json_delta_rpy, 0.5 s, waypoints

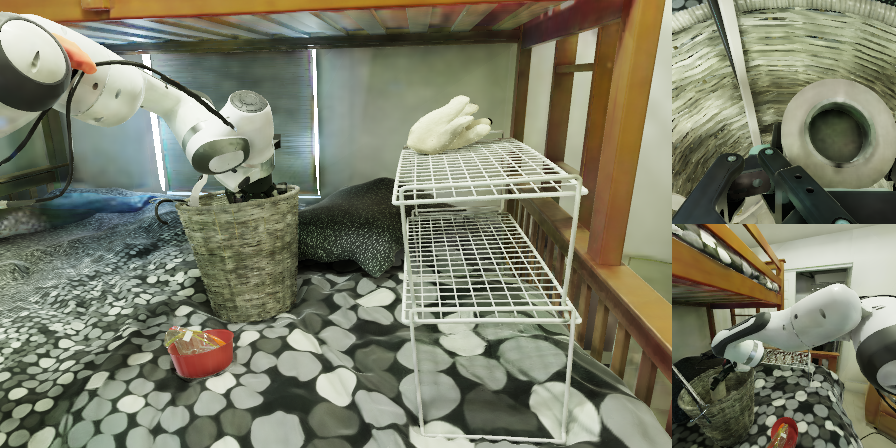R 721 520 197, 29 54 -79, 87 -50 -3, 63. Camera 227 -480 506, 56 77 -30, 81 -59 -2

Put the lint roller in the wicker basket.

{"arm": {"position": {"x": 0.0, "y": -0.1, "z": 1.6}, "rotation": {"roll": 0.0, "pitch": 0.0, "yaw": 0.5}, "grip": 0.92}}
